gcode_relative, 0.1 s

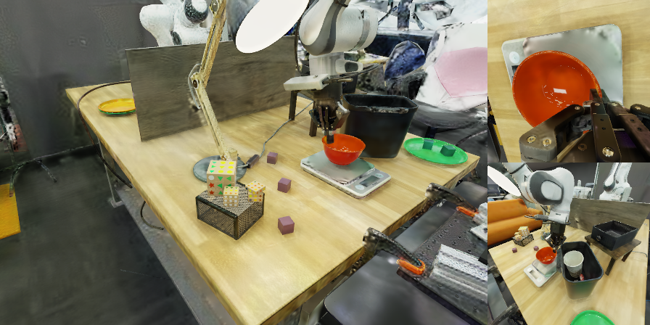R 467 -59 82, -26 5 -96, 95 -13 -27, 3. Camera 35 587 423, 68 -54 -49, -61 -79 1

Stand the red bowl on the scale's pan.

G91 G1 X0.4 Y0.1 Z0.2 A0.0 B0.0 C0.0 S0.4
